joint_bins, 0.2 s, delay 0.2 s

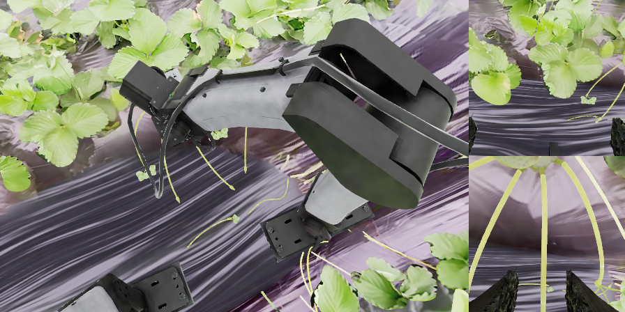R joints 36 93 47 -24 12 29, 289 -27 530, 40 2 -92, 6 -100 1, 36. L joints 12 78 98 -84 6 10, 278 234 806, 46 0 -89, 1 -100 1, 94. Camera -8 -16 1127, 30 -12 -95, -41 -91 -1

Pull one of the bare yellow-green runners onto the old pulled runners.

127 132 127 133 128 127 97 128 128 128 128 128 128 255
